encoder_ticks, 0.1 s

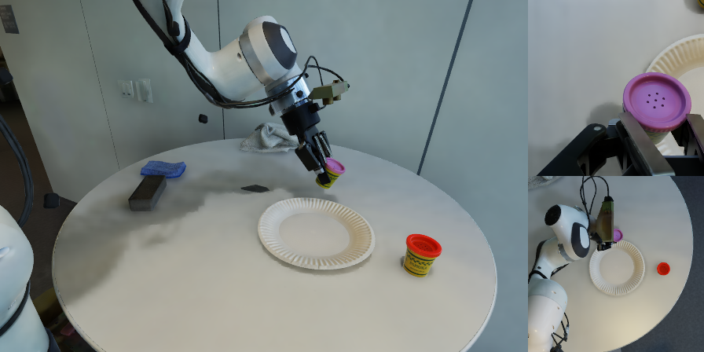R joints -5 3 -13 -124 -42 127 -78, 507 -276 81, -5 -53 -84, -100 6 2, 38. Camera -51 -359 339, 83 35 -43, 40 -92 2
1987,2088,1905,637,1575,3498,1156,38

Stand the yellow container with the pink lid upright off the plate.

2033,2195,1918,725,1432,3439,1315,0
